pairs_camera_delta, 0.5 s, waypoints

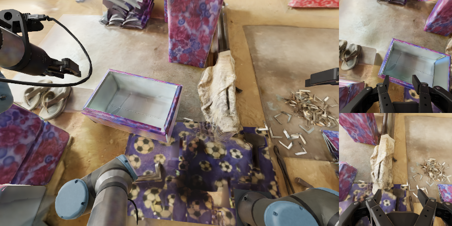R 449 -85 404, 9 0 100, 99 4 -9, 87. L -340 -131 471, 4 1 100, 100 -6 -4, 57. Camera 802, -4 -45 -89

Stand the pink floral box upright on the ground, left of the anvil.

L: position x=+56 y=+76 z=+82 rotation rx=-13.4 ry=-9.3 rz=-37.0 grip=+1
